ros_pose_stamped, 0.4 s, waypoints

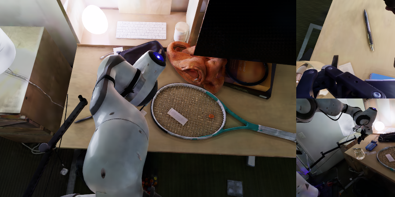R 563 347 129, -40 43 -81, 79 62 -6, 88. Camera 337 71 967, 36 16 -92, 40 -92 0
pose: {position: {x: 0.5633, y: 0.3469, z: 0.1291}, orientation: {x: -0.424, y: -0.852, z: -0.111, w: 0.288}}
gripper: {position: 0.0880}

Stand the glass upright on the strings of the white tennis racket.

pose: {position: {x: 0.5107, y: 0.2121, z: 0.1268}, orientation: {x: -0.481, y: -0.848, z: -0.108, w: 0.193}}
gripper: {position: 0.0877}
